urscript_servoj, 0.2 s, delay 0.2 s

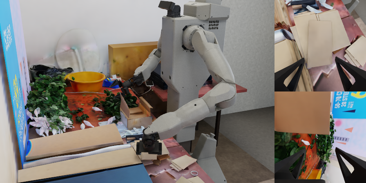R joints 18 -55 29 125 44 -45 4, 446 -255 210, 93 -2 -38, 38 -1 93, 89. L joints 14 62 -35 -77 3 -28 81, 435 439 90, -24 -52 -82, -91 41 2, 89. Camera 965 1699 949, -32 -88 -34, -94 34 0
servoj([0.3099, -0.9568, 0.5012, 2.1755, 0.7739, -0.7871, 0.0705]) # right
rq_move(2) # right
servoj([0.2422, 1.0734, -0.6081, -1.3425, 0.0560, -0.4909, 1.4126]) # left
rq_move(2) # left

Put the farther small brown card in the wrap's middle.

servoj([0.3162, -0.9622, 0.4936, 2.1773, 0.7671, -0.7834, 0.0673]) # right
servoj([0.2463, 1.0544, -0.6114, -1.3132, 0.0409, -0.5077, 1.4043]) # left
